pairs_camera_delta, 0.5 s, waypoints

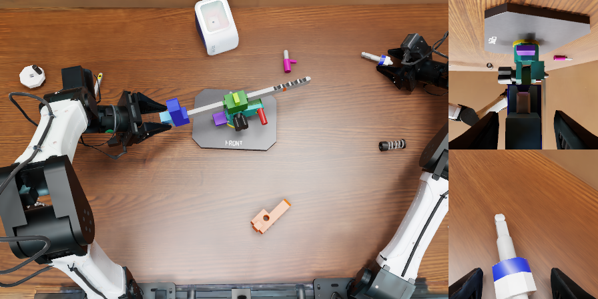R 431 -234 1002, -66 -40 63, 58 -81 10, 51. L -134 -70 838, 85 -6 52, -24 -92 30, 42. Camera 896, 0 -31 -95

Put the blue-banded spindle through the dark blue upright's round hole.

R: position x=+0 y=+1 z=+1 rotation rx=-0.3 ry=+0.1 rz=+0.0 grip=-51 | L: grip=-1
